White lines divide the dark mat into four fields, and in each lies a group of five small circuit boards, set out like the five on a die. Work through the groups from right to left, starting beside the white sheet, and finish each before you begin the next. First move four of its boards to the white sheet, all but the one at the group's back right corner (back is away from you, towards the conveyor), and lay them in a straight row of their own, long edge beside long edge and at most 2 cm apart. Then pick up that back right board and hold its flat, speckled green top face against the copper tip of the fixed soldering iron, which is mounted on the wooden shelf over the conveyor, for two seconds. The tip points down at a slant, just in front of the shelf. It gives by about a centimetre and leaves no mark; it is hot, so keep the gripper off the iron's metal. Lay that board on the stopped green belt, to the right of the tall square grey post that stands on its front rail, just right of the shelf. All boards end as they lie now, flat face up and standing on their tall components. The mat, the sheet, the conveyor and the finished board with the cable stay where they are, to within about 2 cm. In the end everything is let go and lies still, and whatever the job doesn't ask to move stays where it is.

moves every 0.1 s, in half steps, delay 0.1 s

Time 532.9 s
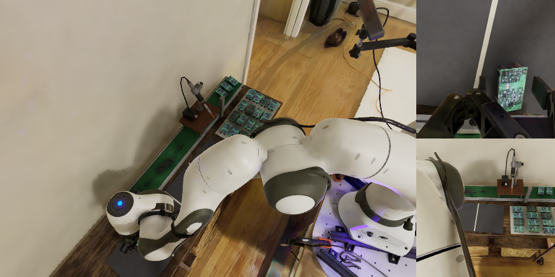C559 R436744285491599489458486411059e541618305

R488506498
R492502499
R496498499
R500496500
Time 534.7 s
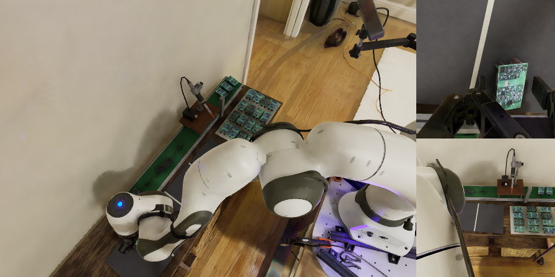C559 R434746285489599489458486410059e541621304

R502496500500500498460
R502496500500500500460
R500496500500500500460
R502500502500500500467
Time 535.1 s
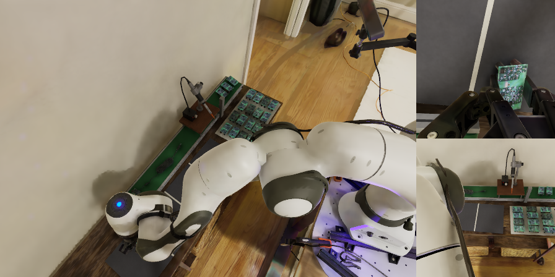C559 R434745285490599489458486410033e541621304

R502500500500500500467
R502500500500502500467
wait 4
R506476501
R510450501
R513418506
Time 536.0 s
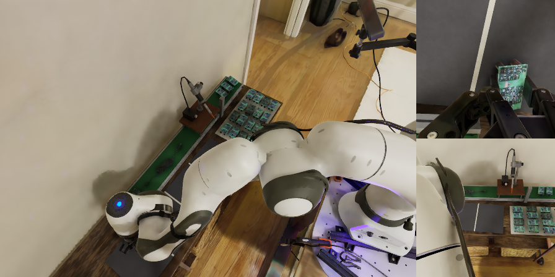C559 R434745285490599489458486410033e542619305

R519394511
R540412530
R562440549
R567470552500504500490
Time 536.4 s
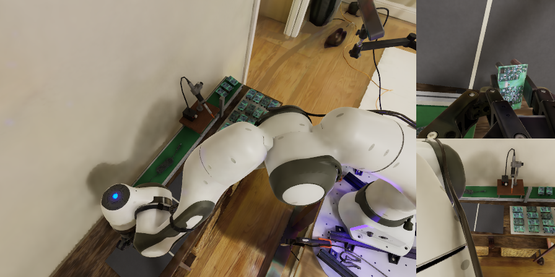C559 R436732287490599489458486410033e543607307

R570490560500506500490
R568496564500506502490
R563496568500506502490
R545492553
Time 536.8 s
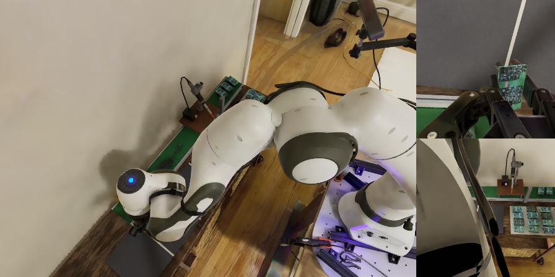C559 R446730297490599490455487411033e546597313

R545488555
R542486559499502504490
R547486565499502504490
R539488554
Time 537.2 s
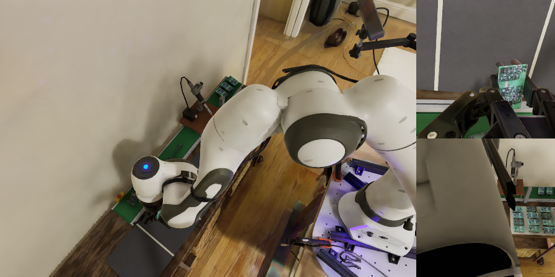C559 R454730306491599490453487413033e549591318

R540488558499502504490
R542486562499502504490
R545486569499504504490
R534488557
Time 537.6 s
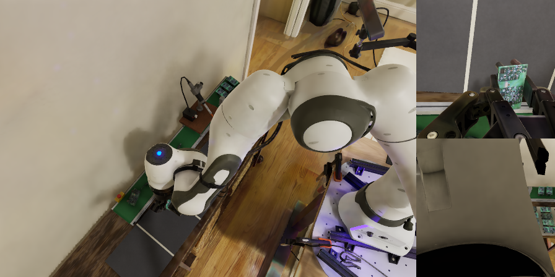C559 R462730316491599490451487414033e552586323

R536486560
R536486562499502504490
R541486570499504506490
R530486557499504506490
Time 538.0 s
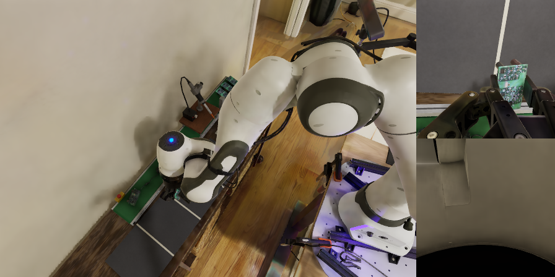C559 R469729325491599491449487415033e556583328

R534486561499504506490
R535486564
R538486572501504504490
R528486559
